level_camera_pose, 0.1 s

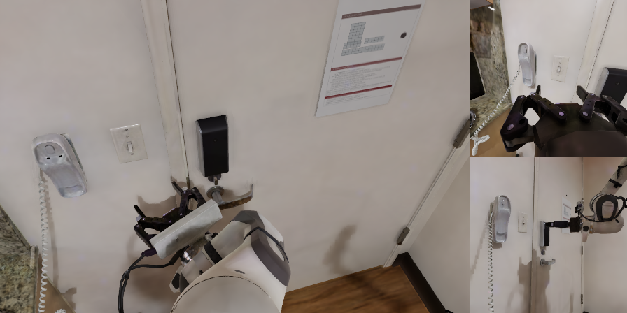R -172 665 510, -62 0 78, 78 -7 62, 89. Camera 950, 0 73 68, 100 0 0
R457666377438500578578493562089

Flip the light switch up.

R455666381443500582582499557089
